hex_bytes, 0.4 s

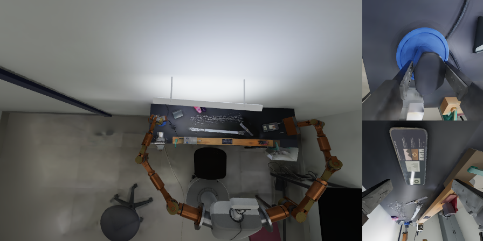R 963 1398 143, -32 94 -7, 18 -2 -98, 84. L -172 1440 215, 13 99 5, 98 -14 15, 38. Camera 1507, 2 99 15, 100 -2 0

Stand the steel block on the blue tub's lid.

8008008008008008000008108068047F880C7FD4E4
